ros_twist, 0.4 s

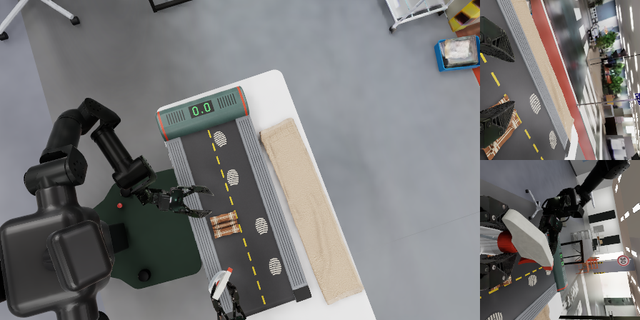R 367 -229 267, -8 97 -24, 98 4 -17, 29. L 397 43 163, 89 -34 -29, -40 -90 -16, 59. Camera 490 21 1477, 4 12 -99, 97 -25 1

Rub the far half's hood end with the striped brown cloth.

right_twist: {linear: {x: -0.063, y: -0.108, z: 0.001}, angular: {x: 0.29, y: -0.37, z: -0.09}}
right_gripper: {position: 0.000}
left_twist: {linear: {x: -0.001, y: -0.088, z: -0.054}, angular: {x: -0.12, y: 0.45, z: 0.56}}
left_gripper: {position: 0.060}
